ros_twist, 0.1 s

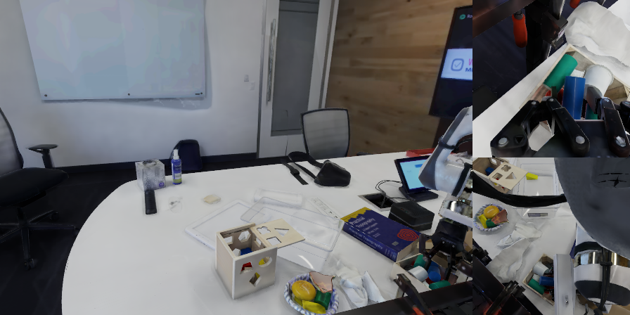R 293 -162 71, -31 55 -78, 75 65 16, 47. Camera -147 609 661, 90 -28 -35, -29 -96 3

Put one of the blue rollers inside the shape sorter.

twist: {linear: {x: 0.000, y: 0.000, z: 0.000}, angular: {x: 0.00, y: 0.00, z: 0.00}}
gripper: {position: 0.043}
